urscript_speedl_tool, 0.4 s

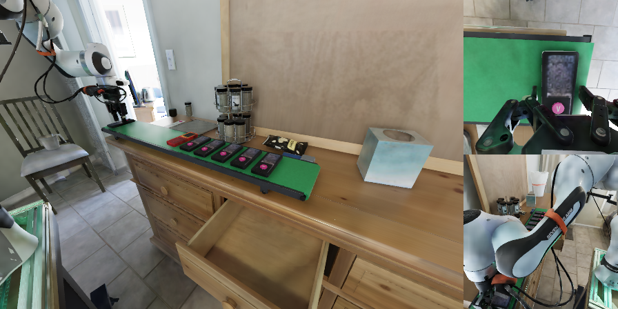R -597 271 926, 0 100 -3, -86 1 51, 67. Camera 335, -2 47 88, 100 4 0

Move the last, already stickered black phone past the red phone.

speedl(in_tool([-0.001, 0.001, -0.002, 0.00, 0.00, 0.02]), a=5)
rq_move(61)
